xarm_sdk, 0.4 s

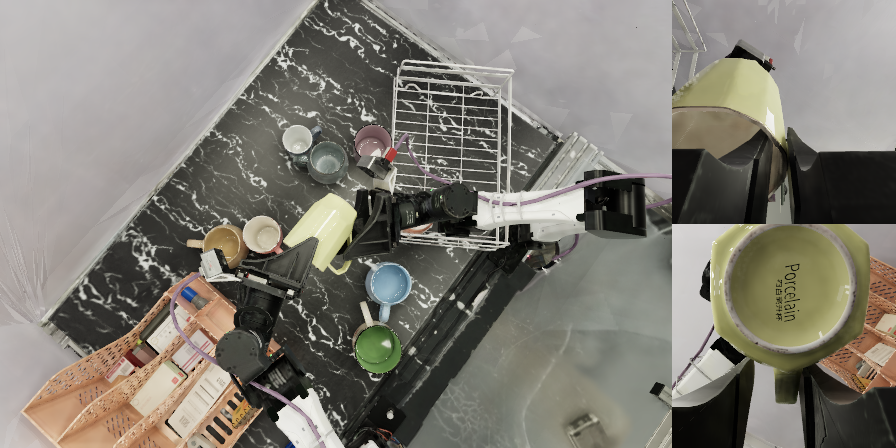R 306 14 324, 56 76 35, 53 0 -85, 32. L 352 48 380, 35 -94 2, 2 2 100, 7. Camera 278 68 1057, 9 -10 -99, -78 -62 0
right.set_servo_cartesian([306.0, 14.0, 324.1, -67.9, -23.4, -45.5])
right.set_gripper_position(302)
left.set_servo_cartesian([352.0, 48.0, 379.8, 89.0, 1.4, 20.5])
left.set_gripper_position(68)

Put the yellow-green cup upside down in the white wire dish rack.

right.set_servo_cartesian([308.3, 14.6, 321.0, -68.6, -23.3, -45.3])
right.set_gripper_position(0)
left.set_servo_cartesian([352.3, 48.6, 381.1, 88.9, 1.2, 20.5])
left.set_gripper_position(295)
